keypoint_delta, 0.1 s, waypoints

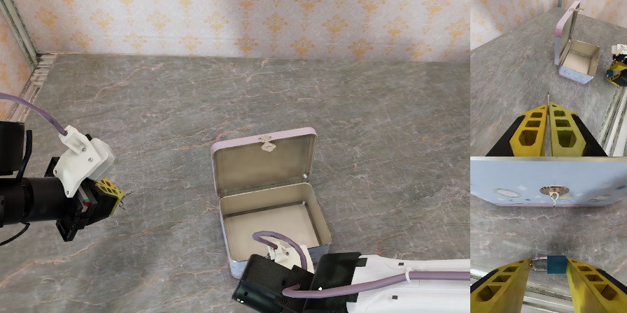R 77 672 217, -6 95 31, 98 -1 20, 47. L -189 527 345, 64 62 46, 58 0 -81, 0. Camera 697, -1 78 62, 100 2 0

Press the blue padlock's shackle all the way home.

R506507495509498507489498503 L500501499497499506502499498
